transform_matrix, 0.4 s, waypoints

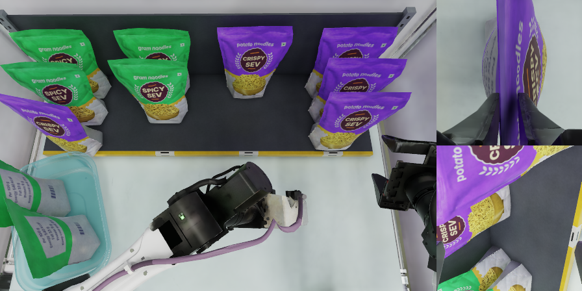R 352 -349 328, 69 -20 -69, -71 -2 -70, 84. L 263 -83 264, 16 -58 -80, -99 -6 -15, 13. Camera 181 -22 902, 32 2 -95, 2 -100 -1
right matrix: -0.128 -0.711 0.692 0.352 -0.980 -0.018 -0.199 -0.349 0.154 -0.703 -0.694 0.328; gripper: 0.084
left matrix: -0.039 -0.986 0.162 0.263 -0.812 -0.064 -0.579 -0.083 0.582 -0.154 -0.799 0.264; gripper: 0.013

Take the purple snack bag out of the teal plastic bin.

right matrix: -0.126 -0.712 0.691 0.352 -0.980 -0.019 -0.199 -0.349 0.154 -0.702 -0.695 0.328; gripper: 0.086
left matrix: -0.068 -0.991 0.114 0.252 -0.796 -0.014 -0.604 -0.087 0.601 -0.132 -0.788 0.267; gripper: 0.000
